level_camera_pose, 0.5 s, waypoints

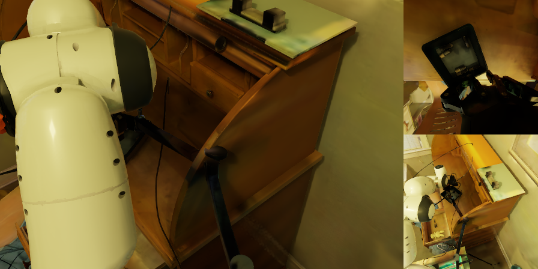R -249 741 808, 11 99 -5, 69 -11 -72, 37. Camera 1026, 0 68 74, 100 1 0
R438685452511599495569489428037

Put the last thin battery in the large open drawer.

R446687477513599495593486465037
